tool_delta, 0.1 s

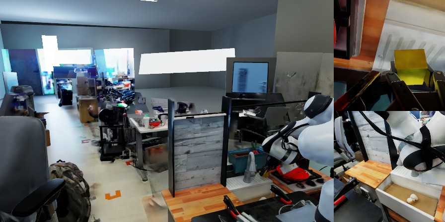R 630 704 1233, -26 88 40, -83 1 -55, 41. Camera 747, 0 23 97, 100 0 0

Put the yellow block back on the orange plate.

R506478421507502515460
